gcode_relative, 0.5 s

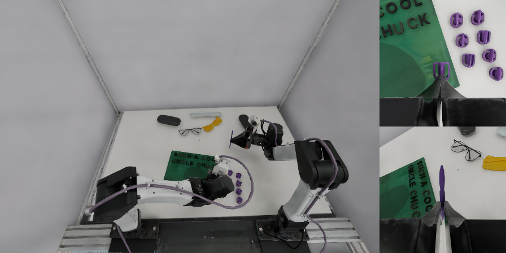R 380 -148 130, 38 92 -10, 87 -39 -30, 6. L 173 -52 88, 68 -38 -63, -46 -89 5, 1. Camera -115 52 825, 64 3 -76, 1 -100 -3

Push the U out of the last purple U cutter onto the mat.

T1 G91 G1 X0.0 Y-1.4 Z0.2 A0.1 B0.1 C-0.1 S0.0
T2 G91 G1 X-36.3 Y-56.6 Z-1.5 A-1.7 B-0.1 C-4.4 S0.0
